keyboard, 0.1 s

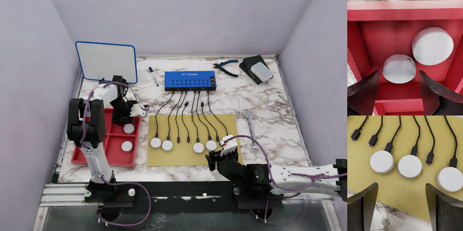R 176 888 314, -34 42 84, 93 0 37, 73. L -248 930 500, 20 98 -4, -7 -3 -100, 58. Camera 962, 0 87 49, 100 0 0

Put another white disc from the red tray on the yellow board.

L> w1 x2
